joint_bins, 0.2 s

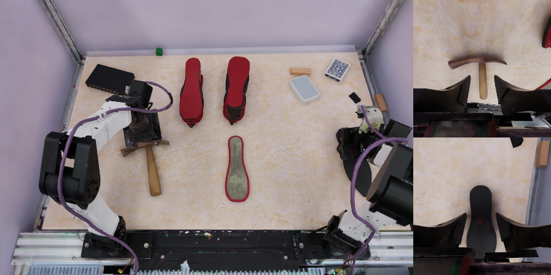R joints -32 88 34 6 -27 -28, 315 -428 24, 72 9 -69, 12 -99 0, 78. L joints -13 96 64 -44 -7 -24, 311 245 66, 26 6 -96, 21 -98 0, 61. Camera -165 15 956, 49 3 -87, 1 -100 -3

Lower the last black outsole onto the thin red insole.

128 128 128 129 128 128 229 128 128 128 128 128 128 176
